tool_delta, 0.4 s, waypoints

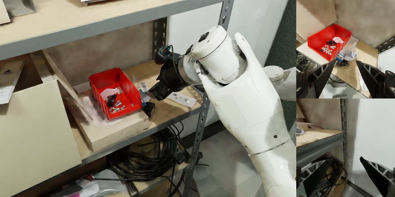R 217 647 802, -82 33 46, 49 2 87, 78. L 20 473 567, -50 71 49, 50 -22 84, 58. Camera 599, 0 68 74, 100 0 0

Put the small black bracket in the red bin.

L456495562531500500499
